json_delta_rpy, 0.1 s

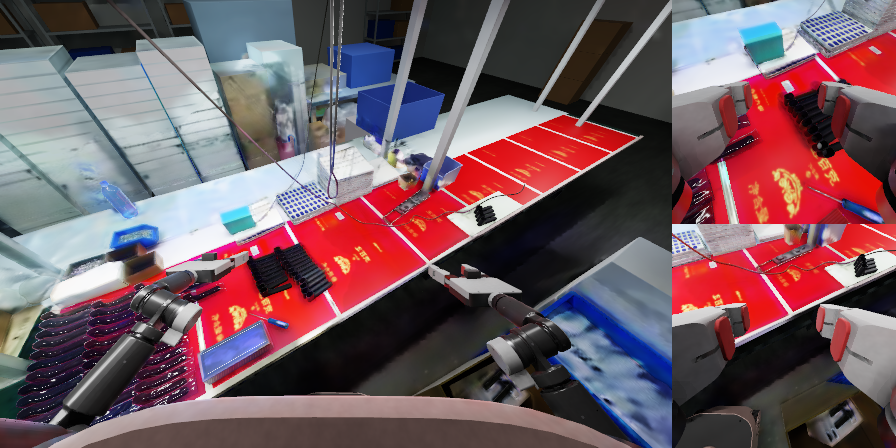R 543 -415 202, 76 -1 -65, -1 -100 -1, 105. L 609 426 187, 74 3 -67, 2 -100 -1, 106. Base. Camera 79 2 940, 69 0 -73, 0 -100 0

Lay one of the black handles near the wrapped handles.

{"right": {"grip": 1.00}, "base": {"forward": 4.8, "left": -0.4, "turn_left": -0.5}}
